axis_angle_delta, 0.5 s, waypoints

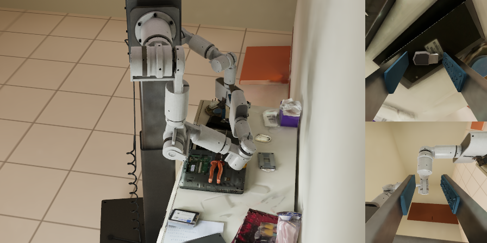R 299 16 324, -3 99 10, -1 10 -100, 38. L 334 241 34, 0 0 -100, -50 87 0, 50. Base. Camera -61 -1756 1453, 8 81 -58, 100 -9 0

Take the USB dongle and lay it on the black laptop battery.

right rotation: 0.15 -0.91 -0.39 0.1; gripper: 3.8
left position: 0.2 0.1 4.9; rotation: 0.82 -0.30 0.48 0.1; gripper: 5.0
base: 0.0 0.0 0.0
